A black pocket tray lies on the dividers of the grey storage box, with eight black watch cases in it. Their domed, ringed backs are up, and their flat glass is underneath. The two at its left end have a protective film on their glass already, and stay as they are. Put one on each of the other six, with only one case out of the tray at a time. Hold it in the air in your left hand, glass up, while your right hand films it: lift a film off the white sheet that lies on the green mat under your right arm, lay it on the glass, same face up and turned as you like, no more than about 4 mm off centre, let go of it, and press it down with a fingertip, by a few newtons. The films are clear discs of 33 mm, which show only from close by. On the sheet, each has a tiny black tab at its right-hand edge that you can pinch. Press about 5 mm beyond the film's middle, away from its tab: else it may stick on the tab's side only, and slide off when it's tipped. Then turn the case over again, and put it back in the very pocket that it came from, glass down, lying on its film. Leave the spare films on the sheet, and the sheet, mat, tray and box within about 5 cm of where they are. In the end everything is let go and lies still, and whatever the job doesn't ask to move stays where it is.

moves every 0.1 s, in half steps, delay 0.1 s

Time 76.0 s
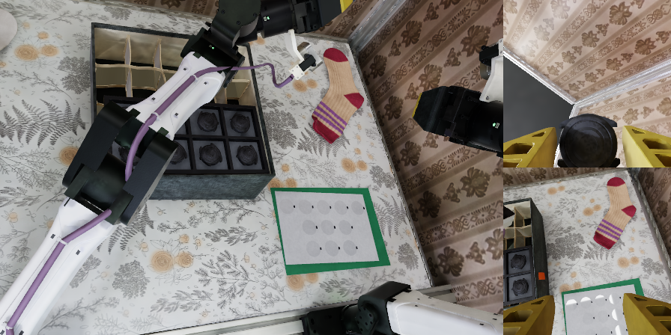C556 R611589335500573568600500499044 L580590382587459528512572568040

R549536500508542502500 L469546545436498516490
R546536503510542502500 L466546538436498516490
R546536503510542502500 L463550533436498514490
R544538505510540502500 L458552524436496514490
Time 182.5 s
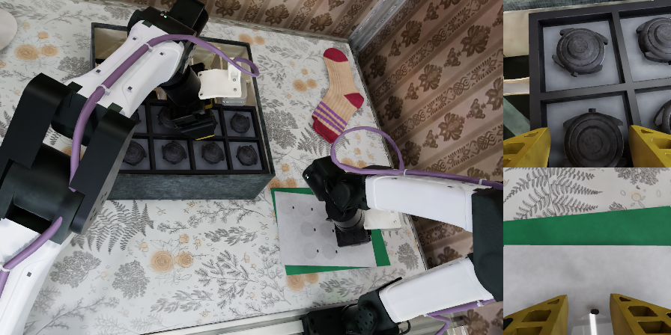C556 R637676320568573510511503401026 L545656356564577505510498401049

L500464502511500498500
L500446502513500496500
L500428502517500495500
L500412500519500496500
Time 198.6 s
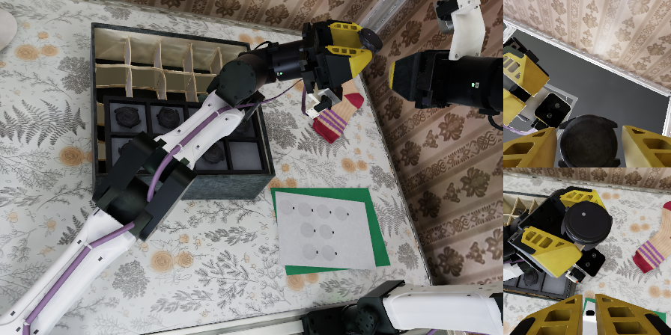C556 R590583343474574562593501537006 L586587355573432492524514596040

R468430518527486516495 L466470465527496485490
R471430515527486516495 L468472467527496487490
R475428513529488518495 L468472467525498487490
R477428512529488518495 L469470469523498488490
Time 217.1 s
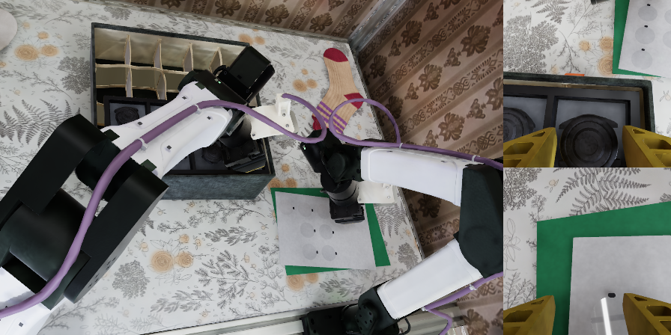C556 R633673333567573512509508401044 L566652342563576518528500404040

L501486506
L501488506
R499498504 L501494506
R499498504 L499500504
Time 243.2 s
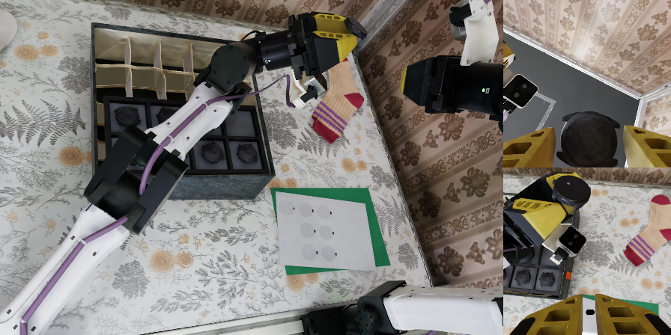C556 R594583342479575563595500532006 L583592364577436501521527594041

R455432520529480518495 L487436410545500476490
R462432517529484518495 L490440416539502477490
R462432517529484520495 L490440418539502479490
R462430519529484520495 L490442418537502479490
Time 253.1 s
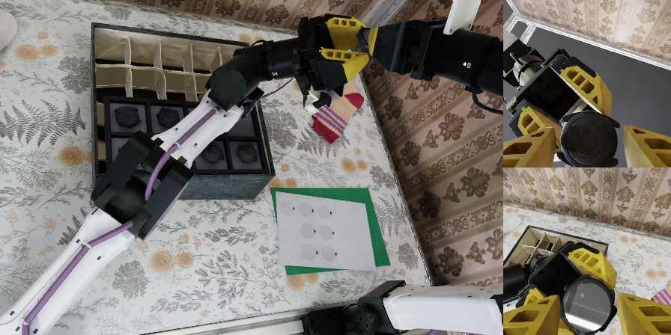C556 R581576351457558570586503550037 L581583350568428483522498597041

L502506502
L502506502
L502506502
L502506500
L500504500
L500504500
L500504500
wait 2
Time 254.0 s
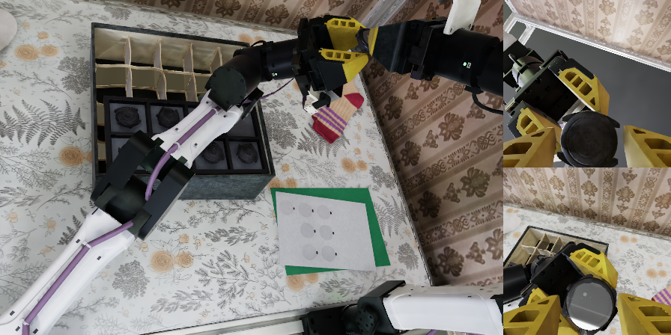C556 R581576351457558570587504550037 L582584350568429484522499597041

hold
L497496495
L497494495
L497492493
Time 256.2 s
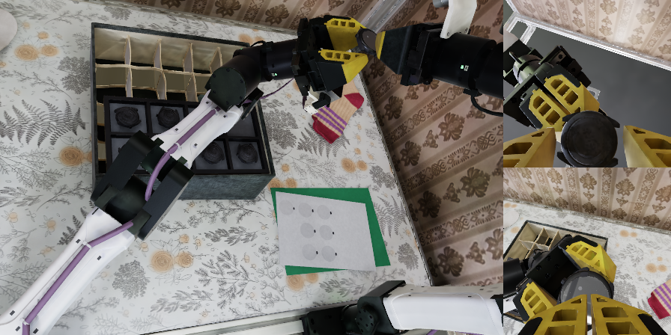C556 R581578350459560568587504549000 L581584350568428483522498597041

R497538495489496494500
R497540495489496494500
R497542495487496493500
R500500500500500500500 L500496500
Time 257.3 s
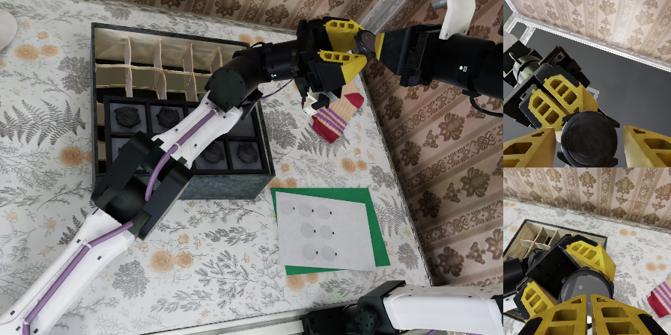C556 R582578350459560568587504549000 L582585350568428483522499597041

R509460494498502498500 L504494511491502504490
R530484484493510496540 L509492524482504509490
R548504473489518494540 L510482531475506511490
R564522468485526491540 L514480544464508515490
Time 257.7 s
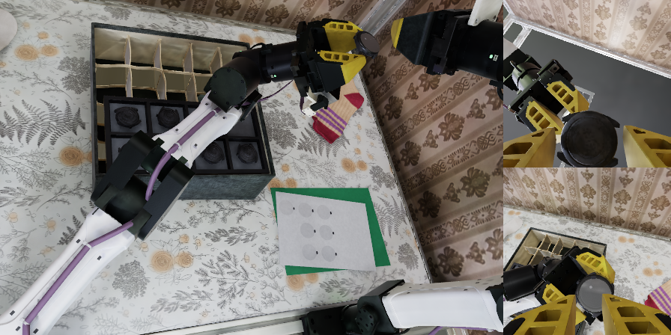C556 R583571348459559570587504549027 L583587352570430486523504597041

R575518460487530491540 L514478552458510518490
R580512457491532494540 L513476558451510519490
R582514455491534494526 L510476561449510518490
R580524459489534492511 L508480561447508518490
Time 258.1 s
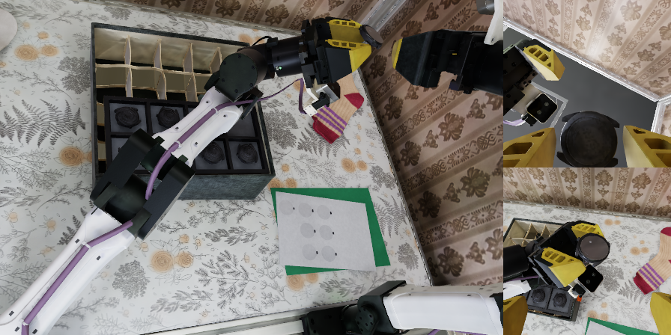C556 R594572342470564571593504536089 L587588360577436498526529592041

R577534462487534491500 L506484560445508518490
R578538465486534489500 L505490556445508518490
R578536465487534491500 L504490554446508516490
R577532462487534491500 L500496551448508516490
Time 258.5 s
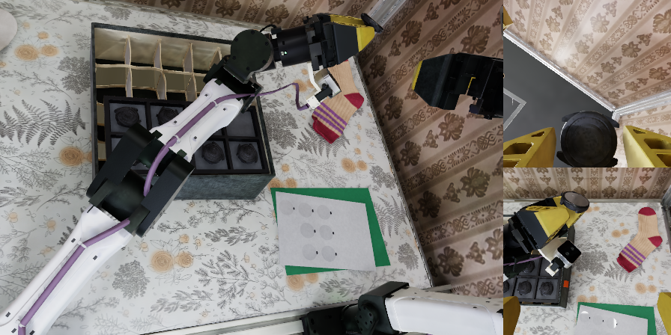C556 R603574337481567572597503523092 L590590368582444510525552582041

R577532462487534491500 L498500549446506516490
R555526472491526492500 L495500544446506514490
R536522485491516492500 L495496538449506512490
R520518494493510495500 L492496531449504510490
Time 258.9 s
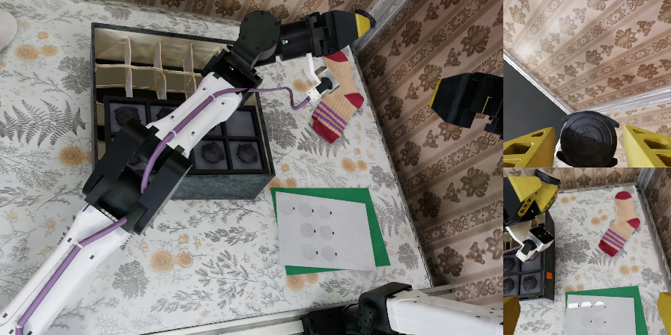C556 R612577332492570571599502510092 L591595376588457522521575563041

R515514499495506495500 L492502531449504510490
R512512500497506495500 L489504526447504510490
R512512500497506495500 L485504524449504510490
R508512500497504495500 L484504519449502510490
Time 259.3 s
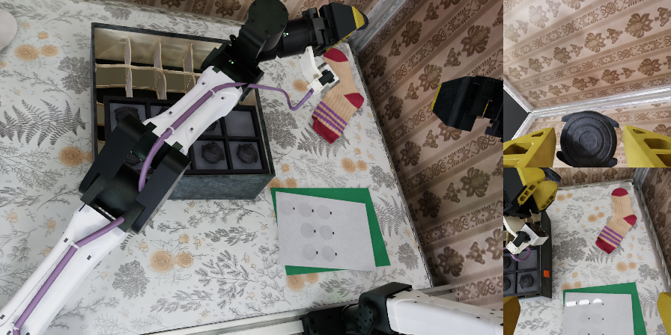C556 R613578332493571570600501508092 L592600381590471531515590540041

R506506499 L482506517449502508490
R504502499 L481510513447502508490
L480512508447502508490
L477514504447500508490
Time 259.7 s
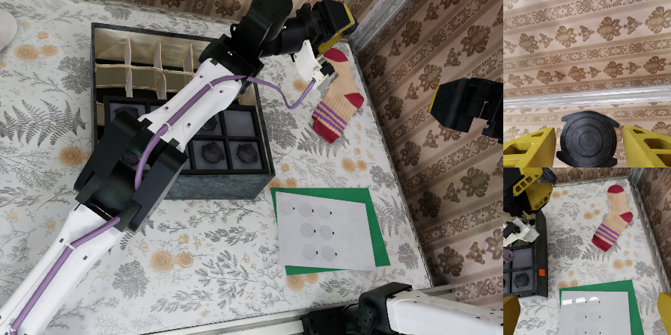C556 R613579332496572569600499507092 L591606385592487538508599515041

L476514499447500508490
L475512495448498506490
L473510493448498506490
L472512488448498506490
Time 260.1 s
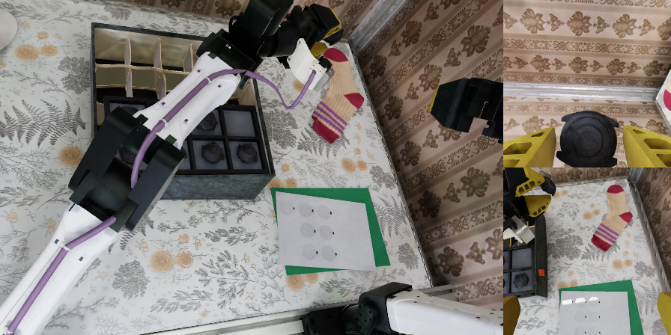C556 R614579332496572569600499507092 L589615387591506541501599484041

L470512486448498504490
L469510482448496504490
L468510477448496504490
L467508471450496504490
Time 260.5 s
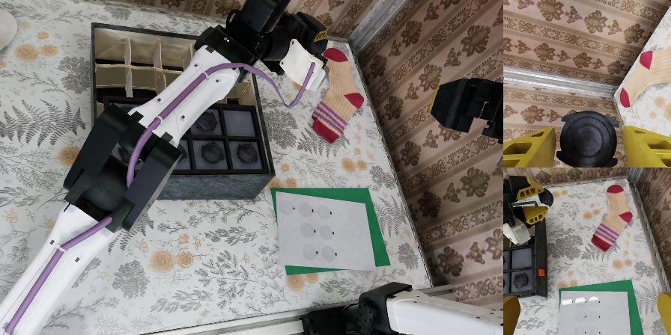C556 R614579332496572570600499507092 L585623386588523542496591458041

L465508469450494504490
L464508464448494504490
L463508462448494504490
L462508458448492504490
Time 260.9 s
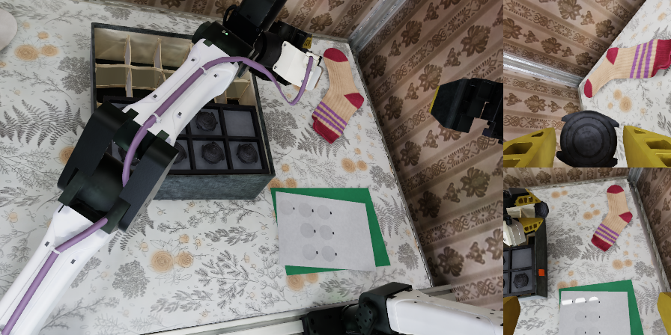C556 R614579332496572570600499507092 L581630382584539538494576436041

L460508455448492504490
L459506451448490504490
L459504449448490504490
L458502445448488504490
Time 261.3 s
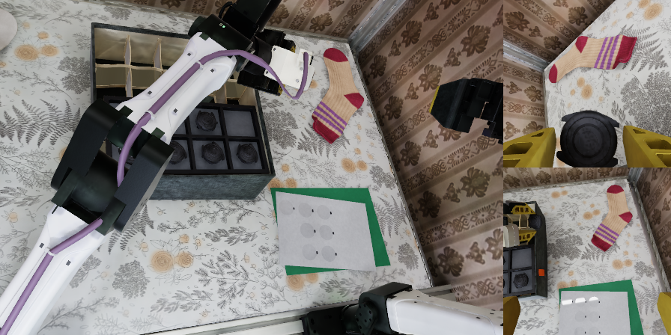C556 R614579332496572570600499507092 L576636378579552533494560420041

L458502443448488504490
L457500438448488506490
L458500434448486506490
L456500432448486506490
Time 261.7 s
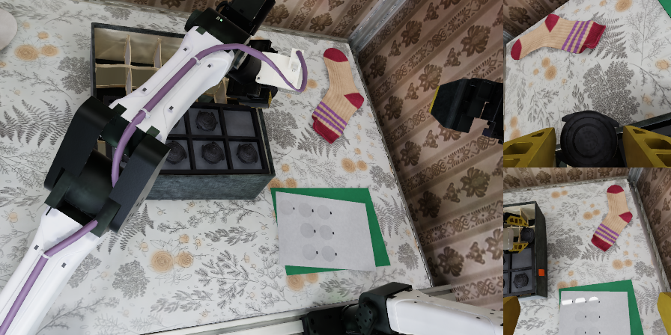C556 R614579332496572570600499507092 L570642371572565524497537407041

L460494435452486505490
L469486449463490501490
L479494461472494498490
L487500471476496497490
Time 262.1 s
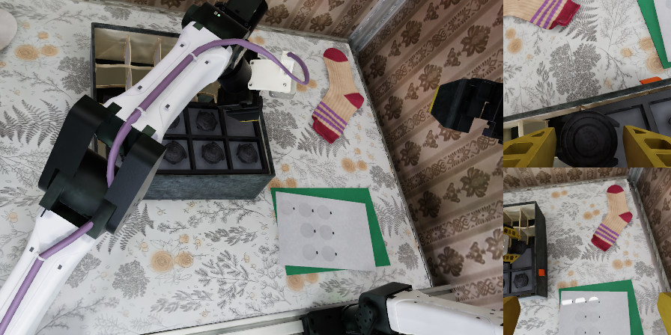C556 R614579332496572570600499507092 L564645364566574514502518402041

L492504478480498496490
L495504483485498495490
L498506487487498493490
L498508487487498493490
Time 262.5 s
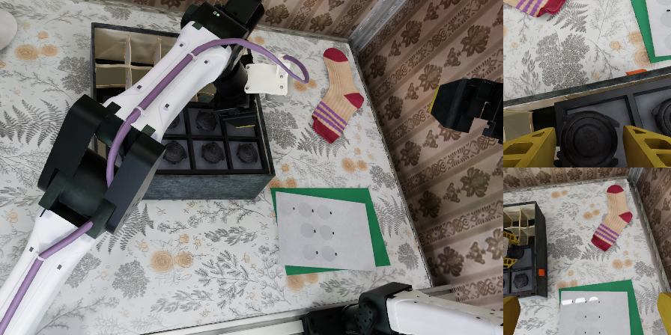C556 R614579332496572570600499507092 L562647361564576510503511401041

L500510490487498493490
L500508490487500493490
L500508490487500493490
L500508490487500493490
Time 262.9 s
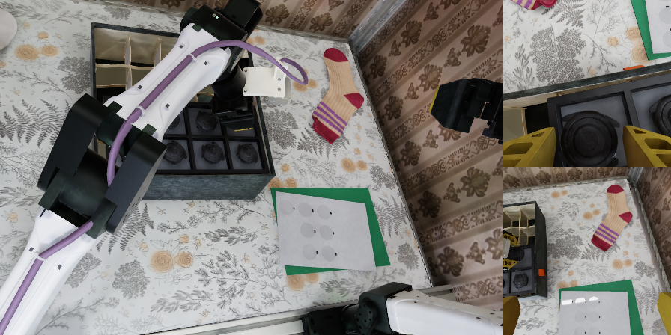C556 R614579332496572570600499507092 L562649360563577509504508400041

L501506494489500492490
L503506495489500492490
L503504496491500492490
L505504497492500490490
L505504497492500490490
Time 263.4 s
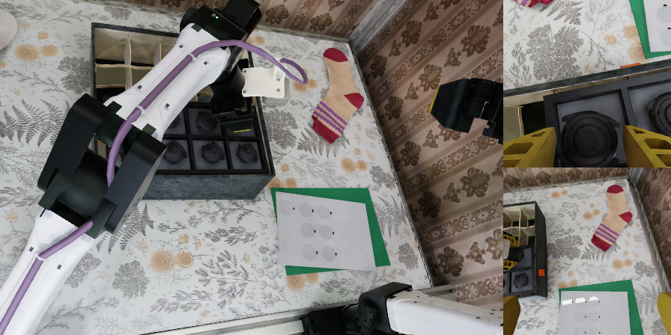C556 R614579332496572570600499507092 L561650360562578508504507400041

L505504495492502490490
L507506493493502493490
L507506493495502495490
L507508495496502497490
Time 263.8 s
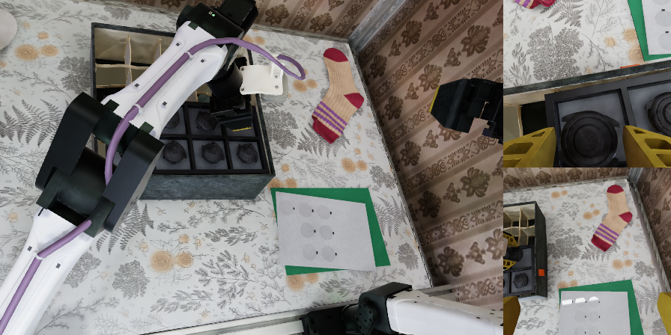C556 R614579332496572570600499507092 L561649359564576506505504400041

L506506499
L506506501
L504506501
L504504503
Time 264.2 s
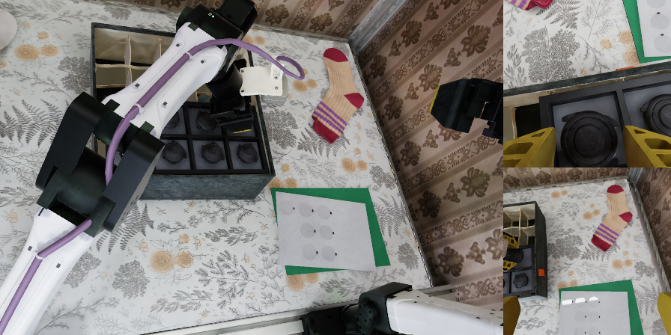C556 R614579332496572570600499507092 L562650359565576505505503400041

hold
hold
L504496503
L502494502
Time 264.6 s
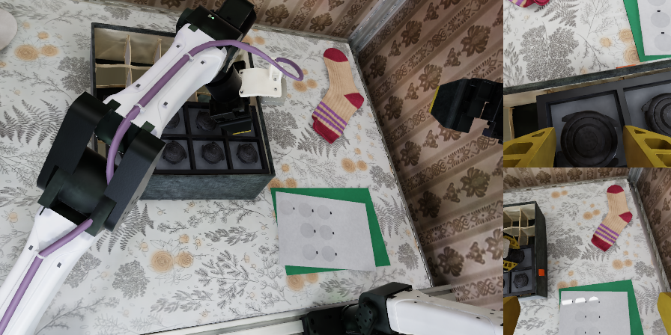C556 R614579332496572570600499507092 L562651359565576505505502400041

L502494502
L501494504
L502494502
L500494502
L500494502
L500496502
L500496502
L500502502
L500508502498500500490
L502512500
L502520500496500501490
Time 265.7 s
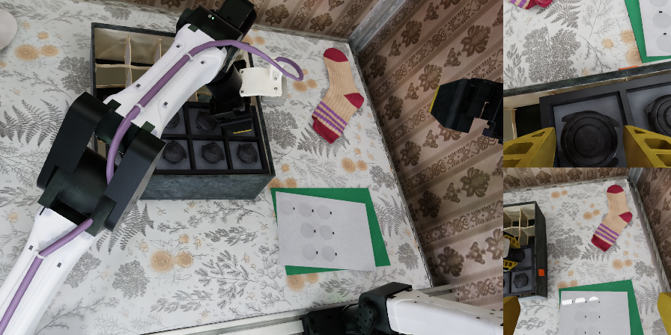C556 R614579332496572570600499507092 L562651360565576505505503400041

L502524498495500503490
L500530500493500503490
L500528500493500503490
L500524500
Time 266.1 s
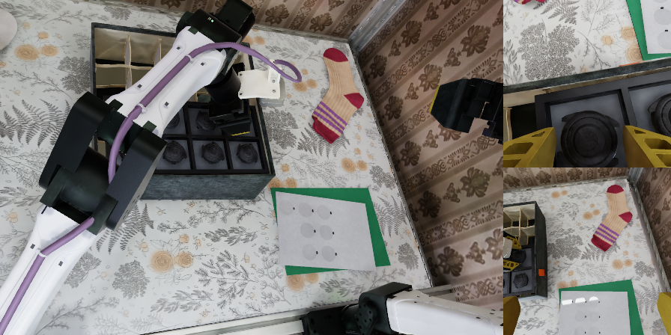C556 R614579332496572570600499507092 L562654360564576504505501400041

L500514498
L500510498
L500508498
L500508498
L498508498498500502514
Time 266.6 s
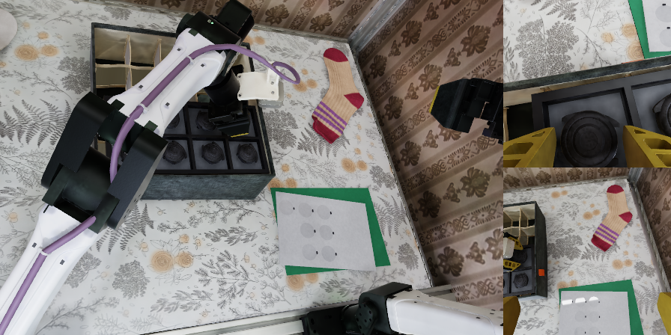C556 R614579332496572570600499507092 L562655360564576504505501400041

L498508498498500502508
L498508498498500502505
L498508498
L498508498
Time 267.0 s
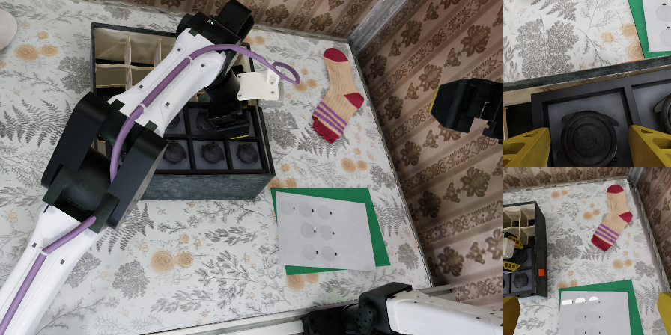C556 R614579332496572570600499507092 L562655360564577503505500400049

L498504498
hold
L500484500502500498500
L500466500505500497500
L500448500509500496500
L500430498511500494500
L500414498514500493500
L500394500518500491500
L480372498518500491500
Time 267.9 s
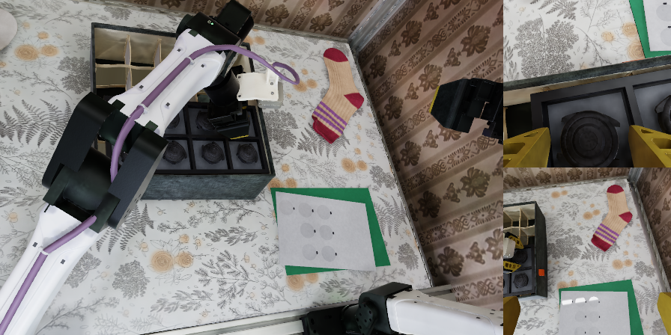C556 R614579332496572570600499507092 L562654360565576504505501400049

L460354494518500491500
L425346487511500494500
L431374488507500495500
L409380484500502498500
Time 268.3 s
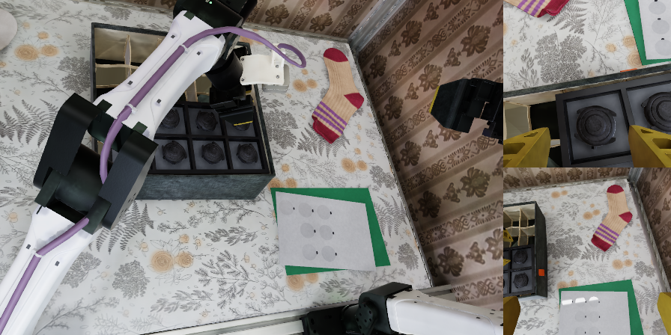C556 R614579332496572570600499507092 L558642361566575509506506400049

L398390471494504501500
L384400458494502499500
L410464451483502503500
L446504454478504506500
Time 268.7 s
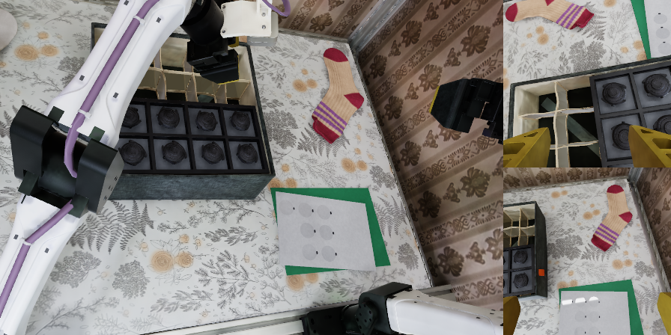C556 R614579332496572570600499507092 L540622363567573516511512401049

L484500460485508501500
L503494466492510498500
L505492473494508499500
L505490476496506499500
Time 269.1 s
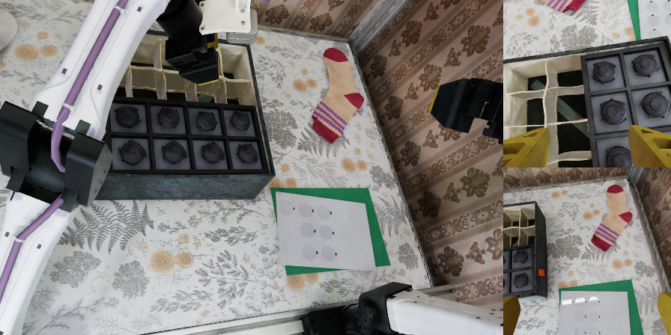C556 R614579332496572570600499507092 L537623361566574512510507401049

L504490480496506499500
L505490485
L504488489
L503488495
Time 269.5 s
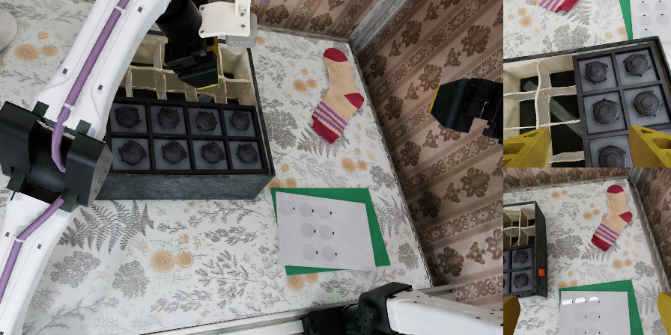C556 R614579332496572570600499507092 L538624359566574509508505400049

L501488496
L498488500
L498488500
L498488500
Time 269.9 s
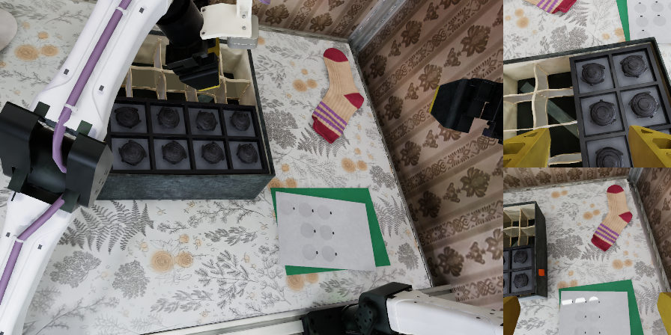C556 R614579332496572570600499507092 L538624359567574509507505400049

L498492502
L500496502
hold
hold
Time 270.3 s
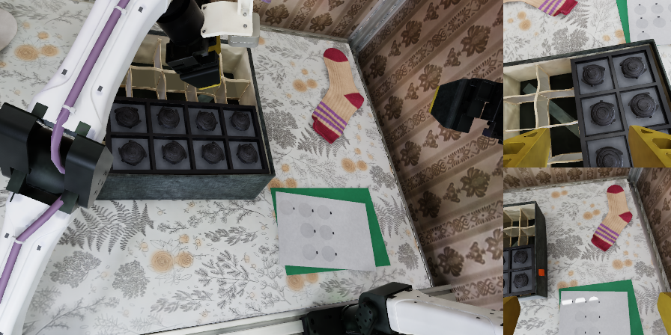C556 R614579332496572570600499507092 L538622358567574509507506400049

hold
hold
hold
hold
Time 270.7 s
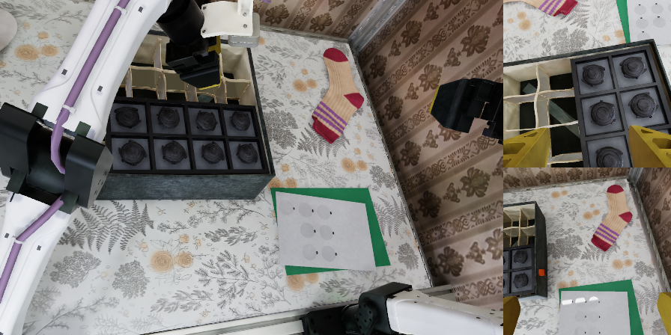C556 R614579332496572570600499507092 L538622358567574509507506400049

hold
hold
hold
hold
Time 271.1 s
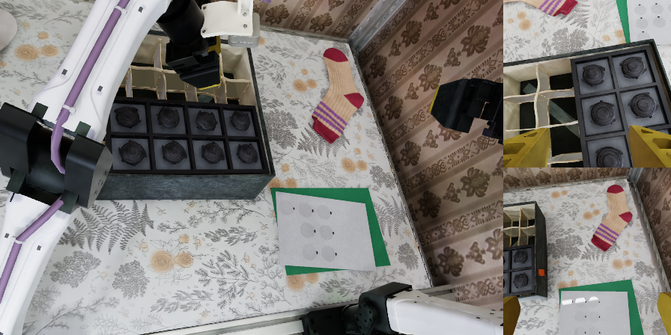C556 R614579332496572570600499507092 L538622358567574509507506400049

hold
hold
hold
hold
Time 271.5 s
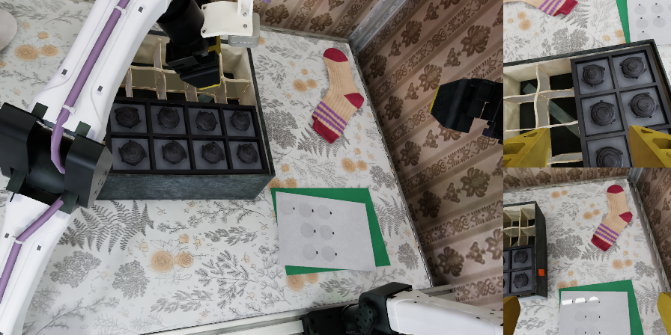C556 R614579332496572570600499507092 L538622358567574509507506400049

done
